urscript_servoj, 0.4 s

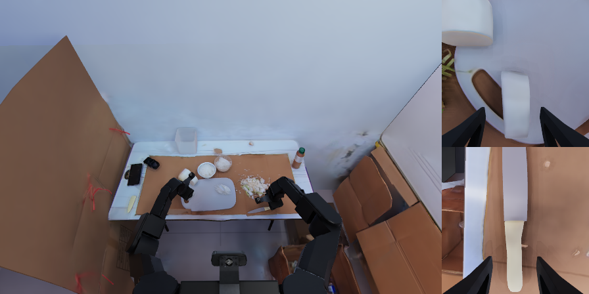R joints -63 32 74 -56 -24 74 41, 502 -255 37, 0 2 -100, 98 20 0, 42. L joints 44 -25 -34 62 40 -24 -73, 570 217 57, 27 -21 -94, -61 -79 0, 54. Camera -74 16 1183, 66 1 -75, 0 -100 -1
servoj([-1.1069, 0.5633, 1.3002, -0.9747, -0.4220, 1.2900, 0.7121]) # right
rq_move(147) # right
servoj([0.7645, -0.4320, -0.5904, 1.0793, 0.7053, -0.4126, -1.2698]) # left
rq_move(117) # left

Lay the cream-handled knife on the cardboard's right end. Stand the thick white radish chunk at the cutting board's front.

servoj([-1.0951, 0.5420, 1.3155, -0.9413, -0.3573, 1.2768, 0.6509]) # right
rq_move(142) # right
servoj([0.7687, -0.4163, -0.6106, 1.0273, 0.6912, -0.4172, -1.2270]) # left
rq_move(115) # left
